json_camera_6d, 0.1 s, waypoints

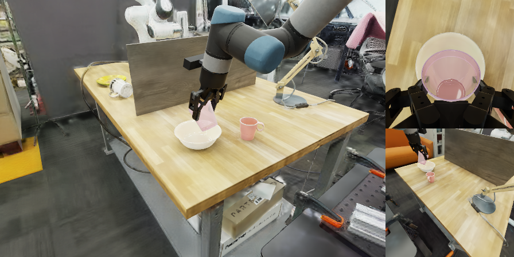R 35 -50 734, -17 76 63, 69 -36 62, 66. Camera 441, -2 -87 -49
{"arm": {"position": [0.035, -0.050, 0.734], "rotation": [-0.702, -0.545, 0.459, 0.691, -0.364, 0.624], "gripper": 0.066}}

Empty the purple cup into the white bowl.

{"arm": {"position": [0.035, -0.054, 0.733], "rotation": [-0.710, -0.188, 0.679, 0.693, -0.361, 0.625], "gripper": 0.026}}
